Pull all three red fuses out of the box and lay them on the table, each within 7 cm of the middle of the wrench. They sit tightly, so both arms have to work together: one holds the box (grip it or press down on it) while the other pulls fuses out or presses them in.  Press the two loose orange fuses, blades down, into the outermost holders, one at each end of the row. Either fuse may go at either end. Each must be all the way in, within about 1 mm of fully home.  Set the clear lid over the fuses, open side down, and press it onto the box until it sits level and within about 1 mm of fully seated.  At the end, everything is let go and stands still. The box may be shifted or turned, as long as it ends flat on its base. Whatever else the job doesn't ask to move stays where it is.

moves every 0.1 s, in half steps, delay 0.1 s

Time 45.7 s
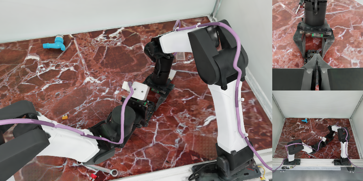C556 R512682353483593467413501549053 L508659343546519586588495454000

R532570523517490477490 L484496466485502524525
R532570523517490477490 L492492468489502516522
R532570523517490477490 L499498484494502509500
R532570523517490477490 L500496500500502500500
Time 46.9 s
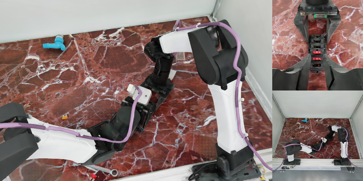C556 R512682353483593467413501549053 L505665339543533584588503453025

R532570523517490477490 L501492504
R532570525517490477490 L501492504
R532570525517490477490 L501492504
R532570523517490477490 L501494504
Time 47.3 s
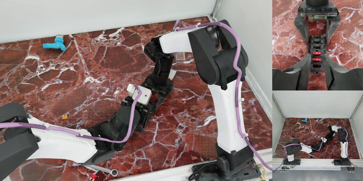C556 R512682353483593467413501549053 L505664339543532584588503454025

R532570523517490477490
R532570523517490477490
R532570523517490477490
R532570523517490477490
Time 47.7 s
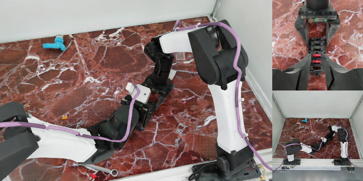C556 R512682353483593467413501549053 L505663340544531584588502453025

R532570523517490477490 L498504498
R532570523517490477490
R532570523517490477490
R532570523517490477490
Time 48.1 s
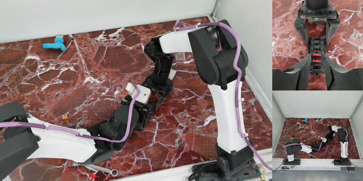C556 R512682353483593467413501549053 L505664340544531584588502453025

R532570523517490477490
R532570523517490477490 L500504500
R532570523517490477490 L502508500500500498500
R532570525517490477490 L500516500
R532570523517490477490 L500522500
R532570523517490477490 L500522502
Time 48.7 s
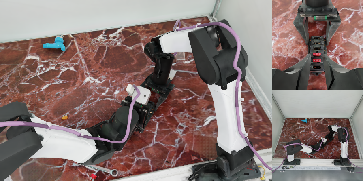C556 R512682353483593467413501549053 L505666339544532584588503453025

R532570523517490477490 L502518502
R532570523517490477490 L502510502
R532570523517490477490 L502508502
R532570523517490477490 L502508502
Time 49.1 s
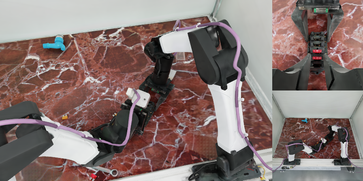C556 R512682353483593467413501549053 L504670339544532584588503453025

R532570523517490477490 L502508502
R532570523517490477490 L500512502500500500500
R532570523517490477490 L498510502
R532570523517490477490 L500506502
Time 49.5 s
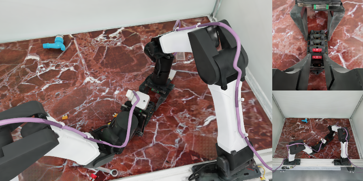C556 R512682353483593467413501549053 L505671339544531584588502453025

R532570523517490477490 L498506502
R532570523517490477490 L498506502
R532570523517490477490 L498506500
R532570523517490477490 L498506500
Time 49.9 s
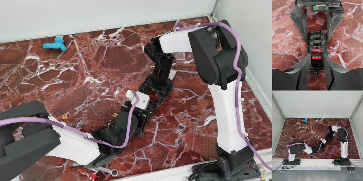C556 R512682353483593467413501549053 L505671339545531584588502453025

R532570525517490477490 L498506500
R532570523517490477490 L496506499
R532570523517490477490 L496506499
R532570523517490477490 L496506499
R532570525517490477490 L498506500
R532570523517490477490 L498506500
R532570523517490477490 L496506499
R532570523517490477490 L498506500
R532570525517490477490 L498504500
R532570523517490477490 L498504500
R532570523517490477490 L498504500
R532570523517490477490 L498504500
R532570525517490477490 L498504500
R532570523517490477490 L498504500
R532570523517490477490 L498504500
R532570523517490477490 L498504500
R532570523517490477490 L498504500
R532570523517490477490 L498504500
R532570523517490477490 L498504500
R532570525517490477490 L498504500
R532570523517490477490 L498504500498498502475
R532570523517490477490 L498504500498498502475
R532570523517490477490 L498504500498500502484
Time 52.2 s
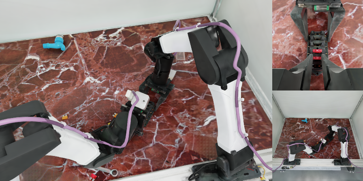C556 R512682353483593467413501549053 L505671340544531584588502453018

R532570523517490477490 L498504498498500502484
R532570523517490477490 L498504498498500502484
R532570523517490477490 L504478503503500494490
R532570523517490477490 L509452506509500487490
R532570523517490477490 L513440509511498484490
R532570523517490477490 L514428511514498478490
R532570523517490477490 L518424514515498476490
R532570525517490477490 L520418514517498475490
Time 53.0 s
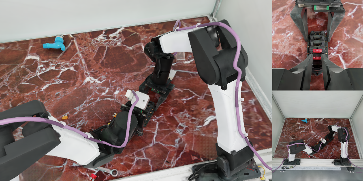C556 R512682353483593467413501549053 L505671340545531584588502453018

R532570523517490477490 L522414514517498475490
R532570523517490477490 L521412516518498473490
R532570523517490477490 L523408517518498471490
R532570523517490477490 L525404517520498471490
R532570523517490477490 L527402520520498469490
R532570523517490477490 L527398520520498469490
R532570523517490477490 L527398520520498469490
R532570525517490477490 L527398520520498469490
R532570523517490477490 L529398520520498469490
R532570523517490477490 L527398520520498469490
R532570523517490477490 L527400520520498469490
R532570525517492477490 L527402520521498467490
R534570525517492477490 L529406520521498467490
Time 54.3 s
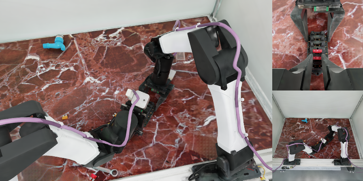C556 R511682353483593467413501549053 L504670339544532584588502452018

R535570527519492477490 L529410520521498467490
R536570525519492477490 L524436515517498475490
R533570527519492477490 L502508500
R534570525519492477490 L490564490491500513490
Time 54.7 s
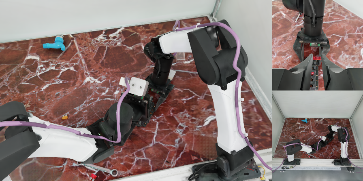C556 R511682353483593467413501549053 L510650344547510588588490454017

R535570527519492477490 L488574487488502518490
R535570527519492477490 L488570487488502518490
R533570527519492477490 L492548488491502513490
R534570525519492477490 L498524491494502509490
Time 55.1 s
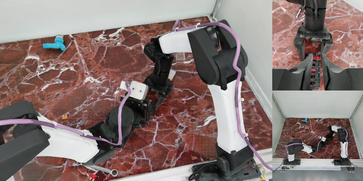C556 R511682353483593467413501549053 L508657343546514587589493454018

R536570525517492477490 L499510496
R536570525519492477490 L498506498
R535570527519492477490
R533570527519492477490
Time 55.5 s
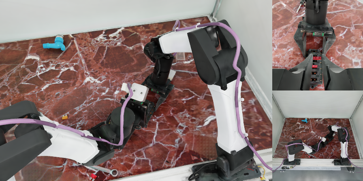C556 R511682353483593467413501549053 L508659343546517587589494454018

R535570527519492477490 L502494500
R536570525519492477490 L502492500
R534570525519492477490 L502492500
R533570527519492477490 L502492500
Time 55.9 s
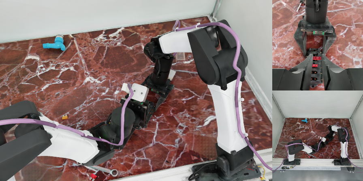C556 R511682353483593467413501549053 L508660343546518587589495454018

R535570527519492477490 L502492500
R536570525519492477490 L502492500
R533570527519492477490 L495502483493512505490
R534570525519492477490 L489514465483524513490
R536570525519492477490 L472512444474536519490
R535570527519492477490 L460506433469542522490
R536570525519492477490 L448510431466544526490
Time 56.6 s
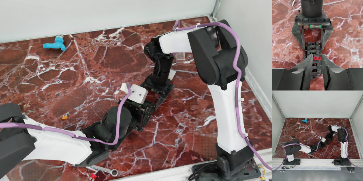C556 R511682353483593467413501549053 L505659338553525581584496447018

R533570527519492477490 L445522426463548532490
R533570527519492477490 L444540422464550538490
R535570527519492477490 L441552415464550540490
R535570527519492477490 L438556412465550542490
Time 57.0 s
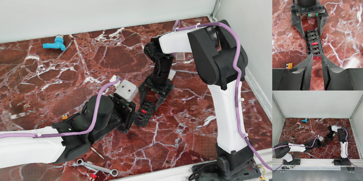C556 R511682353483593467413501549053 L497655331563540567574495433018

R534570525519492477490 L438552412468550541490
R536570525519492477490 L437546414470550539490
R535570527519492477490 L439538417472550539490
R534570525519492477490 L441530419476550538490
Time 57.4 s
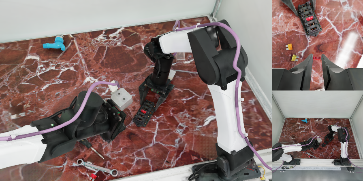C556 R511682353483593467413501549053 L487659321565559548560497420018

R533570527519492477490 L444518424479548537490
R535570527519492477490 L445510428483548535490
R534570525519492477490 L446506430483548533490
R534570525519492477490 L444508430485546536490
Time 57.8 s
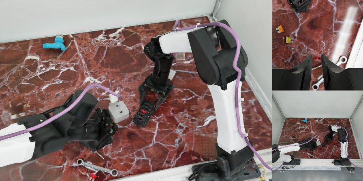C556 R511682353483593467413501549053 L477662310560575527542499409018

R535570527519492477490 L443508430485546536490
R536570525517492477490 L441514429487546536490
R534570525519492477490 L443516430489546537490
R535570527519492477490 L448522431491544535490
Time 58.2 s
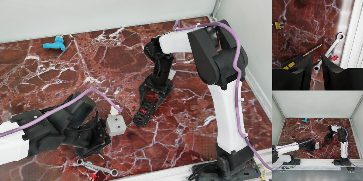C556 R511682353483593467413501549053 L469664304551585515528501404018

R533570527519492477490 L454522434496544532490
R536570525519492477490 L463534448499534524490
R535570527519492477490 L469544461503526517490
R535570527519492477490 L473550470499516514490
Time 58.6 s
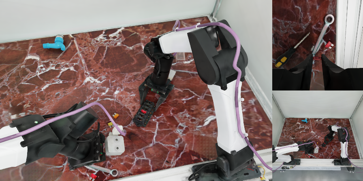C556 R511682353483593467413501549053 L464667295542591505508502400018

R536570525519492477490 L481546480500510510490
R534570525519492477490 L494536491502506502490
R534570525519492477490 L495534493
R535570527519492477490 L495532493
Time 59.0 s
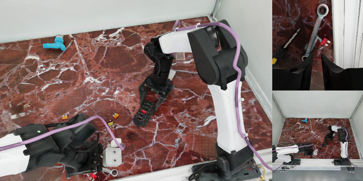C556 R511682353483593467413501549053 L461673292539592504505502400018

R535570527519492477490 L499524494
R534570525519492477490 L497520493497504504490
R534570525519492477490 L492522488497504506490
R535570527519492477490 L489524486495504507490
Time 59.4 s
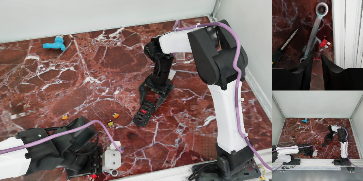C556 R511682353483593467413501549053 L461675292540592505505503400018

R535570527519492477490 L487524485495504507490
R535570527519492477490 L488518487495504507490
R535570527519492477490 L492514490495504505490
R534570525519492477490 L493512493495504505490
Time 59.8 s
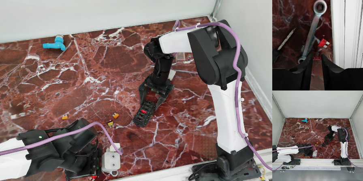C556 R511682353483593467413501549053 L460676291539592504505502400018

R536570525519492477490 L493512493495504505490
R536570525519492477490 L493512493495504505490
R536570525519492477490 L493510493495502503490
R536570525519492477490 L495506493
R535570527519492477490 L497504493
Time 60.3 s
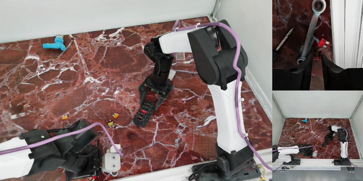C556 R511682353483593467413501549053 L460677291537593502503501400018

R533570527519492477490 L501502494
R534570525517492477490
R535570527519492477490
R536570525519492477490 L500500498498500500521
R533570527519492477490 L500500498498500500521
R536570525519492477490 L500500498500500500519
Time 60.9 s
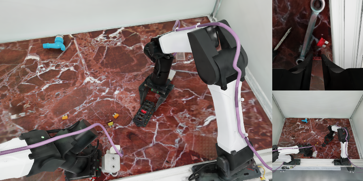C556 R511682353483593467413501549053 L459677291537593502503501400036

R536570525519492477490
R536570525519492477490
R535570527519492477490
R535570527519492477490
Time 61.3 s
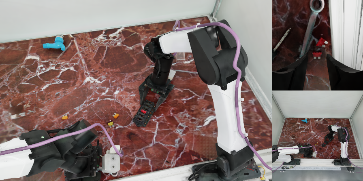C556 R511682353483593467413501549053 L459678291537593502503501400037

R533570527519492477490 L493474496499506506500
R534570525519492477490 L485450495496510509500
R535570527519492477490 L500428529499526516490
R536570525519492477490 L525412568504538519490
R536570525519492477490 L534424586506546524493
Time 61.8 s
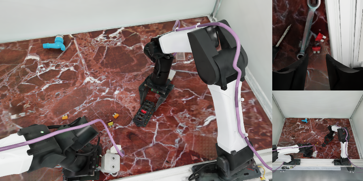C556 R511682353483593467413501549053 L461669294533594499495500400028

R534570525519492477490 L522444584504546529500
R536570525519492477490 L501462559502538529500
R536570525519492477490 L498472563506538532500
R536570525517492477490 L500480571508538532500
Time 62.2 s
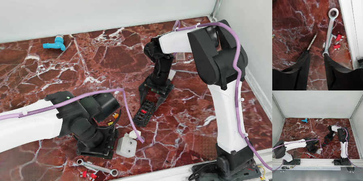C556 R511682353483593467413501549053 L468663305522597494475500403028

R533570527519492477490 L498486563507532528500
R534570525519492477490 L503490570509532528500
R535570527519492477490 L501486576511536529500
R535570527519492477490 L501484567509530524500
